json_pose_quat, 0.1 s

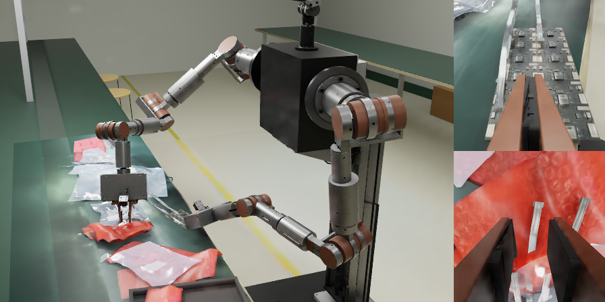R 637 -105 64, 7 31 -95, 97 -23 0, 21. L 416 -105 24, 34 -81 -47, -92 -38 -1, 0. Base. Camera 842 1459 858, -31 -89 -34, -94 33 0
{"right": {"position": [0.637, -0.105, 0.064], "rotation": [0.101, -0.774, -0.612, -0.127], "gripper": 0.021}, "left": {"position": [0.416, -0.105, 0.024], "rotation": [0.283, 0.712, -0.477, 0.430], "gripper": 0.000}, "base": [0.000, 0.000, 0.000]}

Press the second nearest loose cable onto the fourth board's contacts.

{"right": {"position": [0.637, -0.106, 0.061], "gripper": 0.019}, "left": {"position": [0.416, -0.104, 0.024]}}
